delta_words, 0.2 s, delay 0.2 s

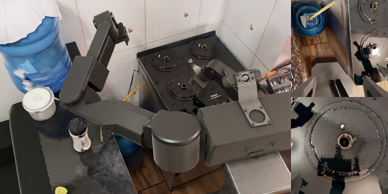R 224 1068 906, -35 90 27, 60 -1 80, 99. L -112 827 907, 23 94 26, 93 -29 24, 60. Camera 1148, 0 79 61, 100 1 0

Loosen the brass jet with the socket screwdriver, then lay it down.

R up 2 away 2 tipaway 1 L left 15 down 23 near 53 tipnear 4 cw 2 tipleft 3 open 1
